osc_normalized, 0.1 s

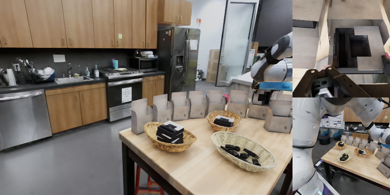R 556 -537 163, 36 -48 -80, 79 61 -2, 72. Camera 77 516 423, 84 -45 -31, -47 -88 1

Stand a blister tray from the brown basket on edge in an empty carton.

[-0.003, 0.003, -0.044, 0.000, 0.000, 0.000, -0.41]
